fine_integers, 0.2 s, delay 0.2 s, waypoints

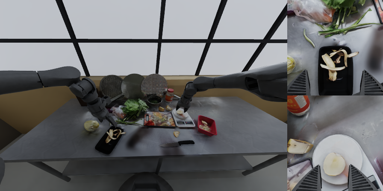R 661 -359 98, 31 -14 -94, -41 -91 0, 65. L 448 286 168, 15 -6 -99, -35 -94 0, 119. Base. Camera 53 24 672, 84 0 -54, 0 -100 0
66143,-35926,9793,29576,-6273,5252,6454,44819,28554,16837,30522,-5435,2444,11884,0,0,0

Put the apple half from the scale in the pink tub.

66137,-35744,9618,29646,-6352,5312,8772,44774,28581,16734,30540,-5403,2416,11884,-64,-8,6
